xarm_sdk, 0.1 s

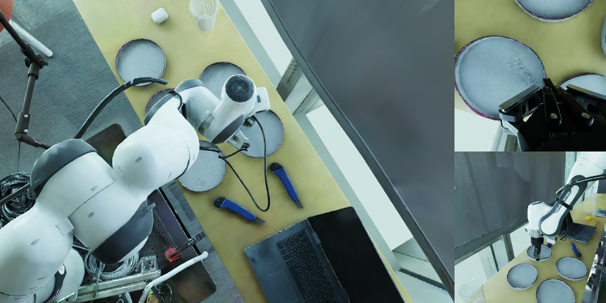R 657 158 46, 1 2 -100, -46 89 2, 3. Camera 500 -61 1185, 7 12 -99, 87 -49 0
arm.set_servo_cartesian([657.2, 158.4, 46.4, 179.1, 1.0, -152.9])
arm.set_gripper_position(27)

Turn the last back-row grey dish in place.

arm.set_servo_cartesian([676.5, 160.5, 42.4, 179.8, 0.1, -168.3])
arm.set_gripper_position(0)
